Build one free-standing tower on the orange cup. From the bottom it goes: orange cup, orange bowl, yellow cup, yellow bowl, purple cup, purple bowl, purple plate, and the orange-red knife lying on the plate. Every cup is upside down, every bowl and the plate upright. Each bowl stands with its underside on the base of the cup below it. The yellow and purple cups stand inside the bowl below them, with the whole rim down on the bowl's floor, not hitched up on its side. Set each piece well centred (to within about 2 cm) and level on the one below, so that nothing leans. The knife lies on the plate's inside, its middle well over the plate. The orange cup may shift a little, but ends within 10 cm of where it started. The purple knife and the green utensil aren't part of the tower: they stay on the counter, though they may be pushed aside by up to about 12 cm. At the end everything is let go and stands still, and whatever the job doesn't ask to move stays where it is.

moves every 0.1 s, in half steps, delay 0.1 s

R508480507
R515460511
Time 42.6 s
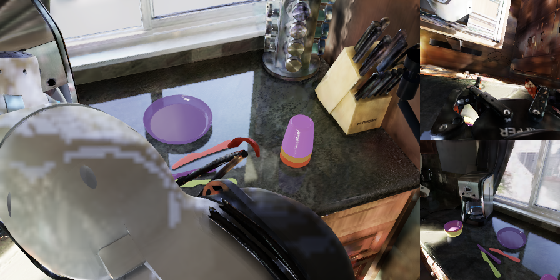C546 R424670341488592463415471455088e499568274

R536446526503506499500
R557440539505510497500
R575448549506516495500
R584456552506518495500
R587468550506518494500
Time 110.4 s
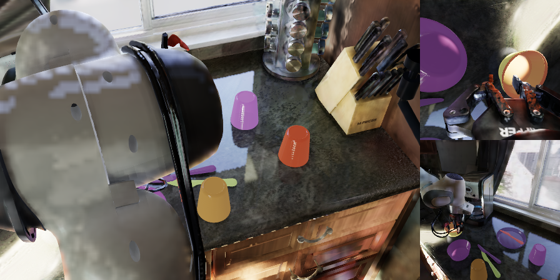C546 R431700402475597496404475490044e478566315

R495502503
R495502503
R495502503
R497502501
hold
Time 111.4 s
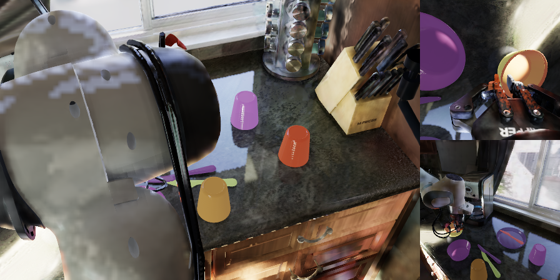C546 R430701403475597497404474488017e478566316

R501500498500500500488
hold
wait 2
R501476498
R501454498
R501428498
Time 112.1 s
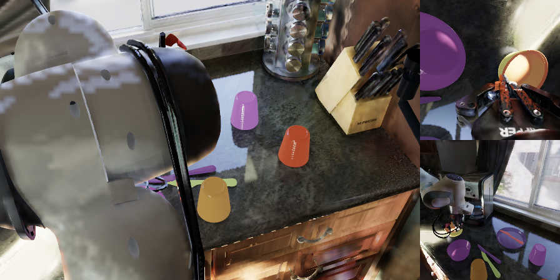C546 R430700403474597497404474488002e478566315

R501408496
R526410498499506497498
R552418502497510497498
R581438502497522495498
R601454506495532494498
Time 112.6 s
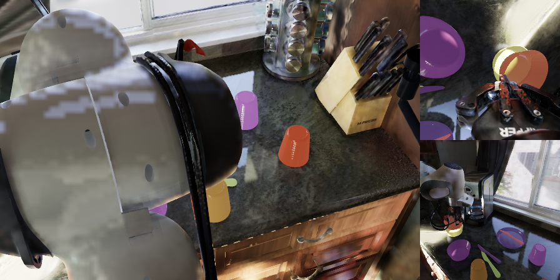C546 R431688404472596499405472490002e482564308

R608466504495540494498
R609474501495542494498
R608476498495544494498
R605474499495546494498
R604474501497546495498
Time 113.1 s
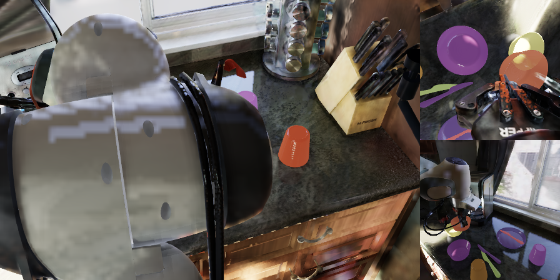C546 R449684408472596505405472514002e487564302

R606474504497548495498
R606476504498548493498
R605478506498550493498
R605478508500552494498
R606480510500552494498
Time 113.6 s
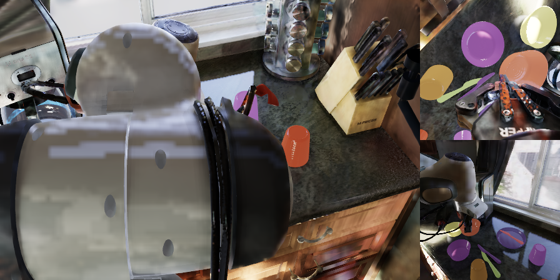C546 R468680411474596511414472542002e489563297

R605480512500552494498
R605480512499554496498
R605482514497554495498
R605482514497556495498
R605480518498556493498
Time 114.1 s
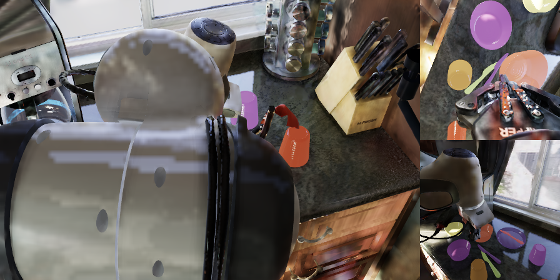C546 R486679414479596518432472568002e490563295

R605480520498556493498
R605480525498556493498
R605482527497558495498
R606486529497558495498
R606488529495558494498
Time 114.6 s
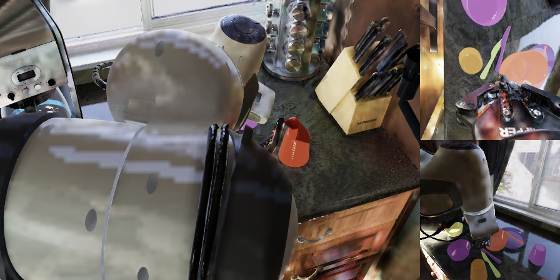C546 R503676417486596525460472587002e490563295

R606490531495558494498
R605492533495558494498
R603492532495558494498
R603494532495558494498
R601494534495558494498
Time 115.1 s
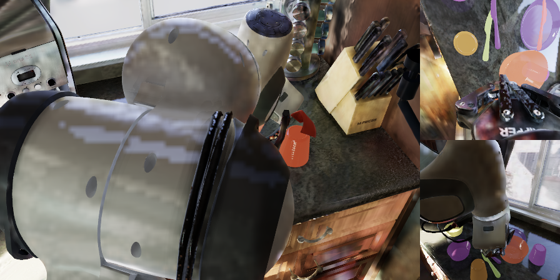C546 R521674421496596527493472596002e490564300

R599494533495558494498
R592496533495554496498
R585496531495550496498
R562498524495536494498
R554498521495530494498
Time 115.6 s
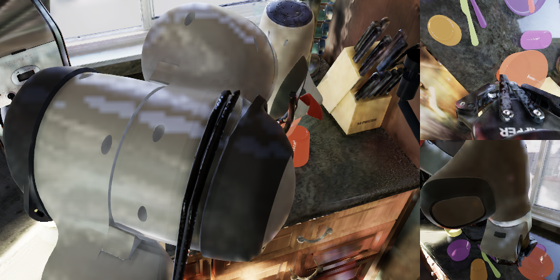C546 R536673425504596527524473593002e491564307

R549498517495528496498
R541496515495522496498
R542496513495516494498
R539498510495510494498
R536498507495506496498
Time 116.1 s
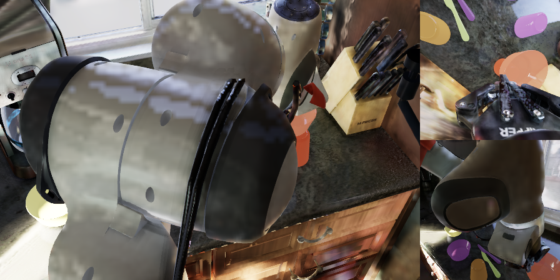C546 R542673428508596526536473589002e492565311

R536498507495506496498
R534498506495504496498
R532498506495504496498
R530498505495502496498
R532500506495502496498
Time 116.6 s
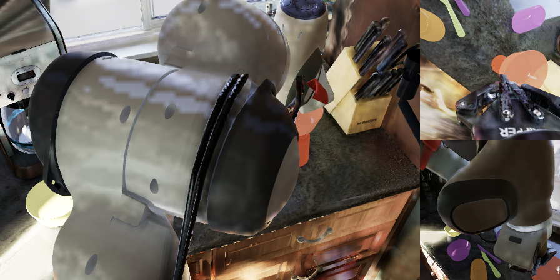C546 R545673429509596526538473589002e493565313

R526500504494502498498
R522500503
R516498501
R515498500
R513498498
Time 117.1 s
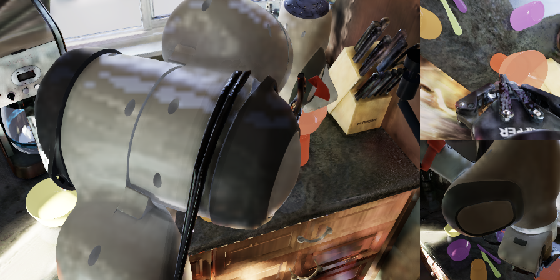C546 R547674430509596526538473588002e494566315

R511498497
R507498498
hold
hold
hold
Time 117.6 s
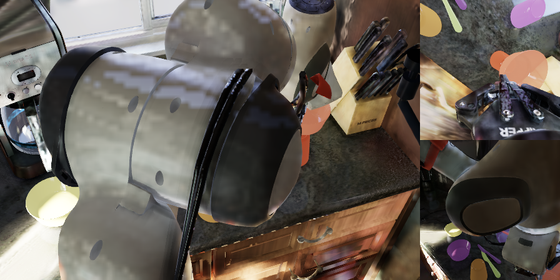C546 R549673430509597524538475589002e494566316

hold
hold
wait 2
R499512497
R496522499
R494522498
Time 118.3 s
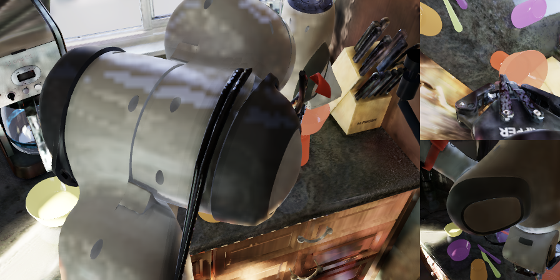C546 R549674430510597523538475589002e494566316

R494526498
R496524501
R496520501
R497520503
R497520503505502497498
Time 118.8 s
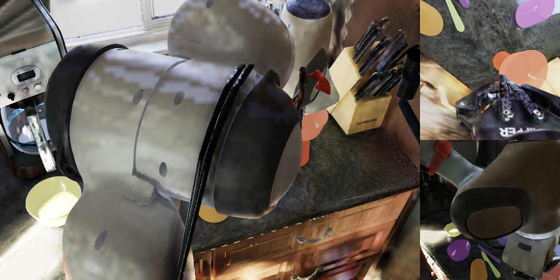C546 R549678429509597521538477590002e494567318

R497520503507502498498
R497520503
R497514501
R497508501
R497504501
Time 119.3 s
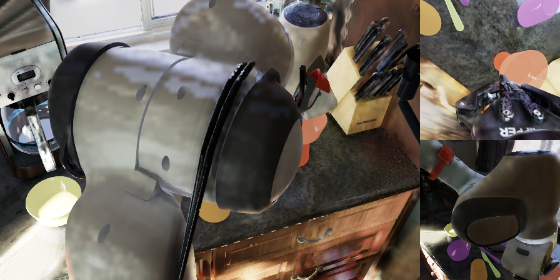C546 R549681429510597522537476590002e495567319

R497502503
R497502503
R496502501
R496500499
R494498498
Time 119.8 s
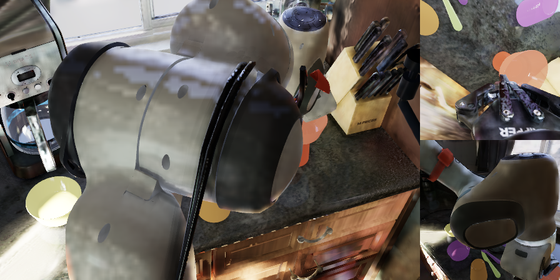C546 R549681430511597523538474589002e495567319

R494496500
R496496501
R496496499
R496496499
R496496499
hold
